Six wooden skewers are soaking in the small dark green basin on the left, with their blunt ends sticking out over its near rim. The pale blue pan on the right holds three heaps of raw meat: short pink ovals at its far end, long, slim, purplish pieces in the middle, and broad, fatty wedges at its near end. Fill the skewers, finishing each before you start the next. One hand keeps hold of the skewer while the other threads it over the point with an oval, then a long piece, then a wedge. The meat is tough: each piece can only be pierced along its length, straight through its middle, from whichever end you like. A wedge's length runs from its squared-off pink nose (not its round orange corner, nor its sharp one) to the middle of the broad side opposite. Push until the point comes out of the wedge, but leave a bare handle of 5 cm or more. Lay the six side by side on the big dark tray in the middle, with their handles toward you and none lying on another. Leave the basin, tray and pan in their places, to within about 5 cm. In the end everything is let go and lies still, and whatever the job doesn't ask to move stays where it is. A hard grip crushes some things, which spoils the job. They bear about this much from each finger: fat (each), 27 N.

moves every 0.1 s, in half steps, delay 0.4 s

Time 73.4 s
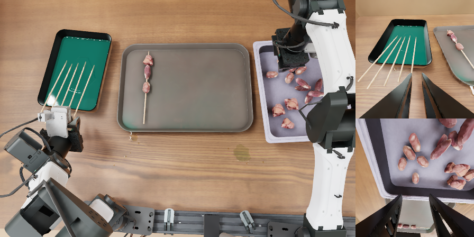C572 R560698353492600500512501401052 L413703314509556583600498491019

hold
hold
hold
R500502500498500500495
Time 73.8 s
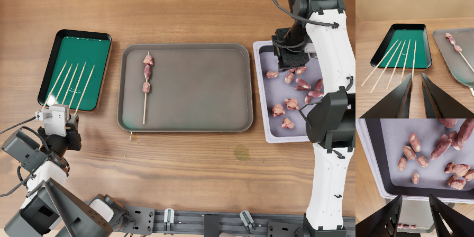C572 R560698353492600500512501401052 L412701315510554584599499489019

R500504498498500500495 L500500500500502502500
R500516500498500500493 L498504502500504502500
R500526500498500500493 L498508502500508500500
R502544496496500500494 L498516502498508498500
R502554494 L498518500498508498500
R500560494 L502524500498506498500
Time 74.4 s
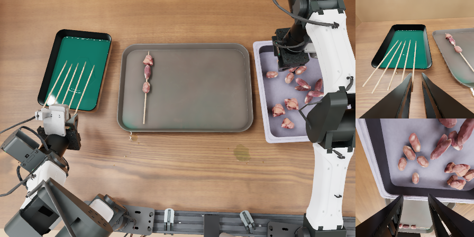C572 R560698353492600500512501401047 L412700315510553584599500489019

R498562496 L504526500
R498548498 L506524500
R498538498 L510524497
R498530498 L512522495
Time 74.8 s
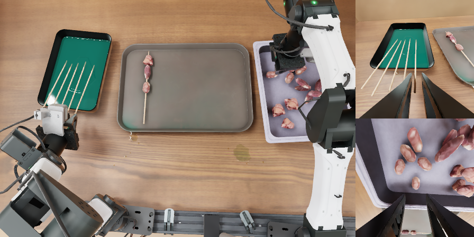C572 R560706353492600499512500401040 L411703316512554583599499486019

R498530496 L515520493
R498526496498500500500 L517518493
R498522496 L517516493
R500516494 L517514491
